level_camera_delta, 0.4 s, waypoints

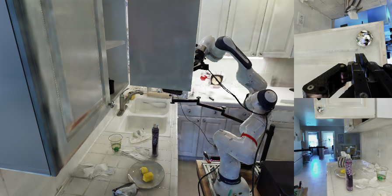R 232 252 1055, -56 50 -66, 76 0 -65, 0. Camera 820, 0 37 93, 100 0 0

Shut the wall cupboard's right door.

R483498455500503500499
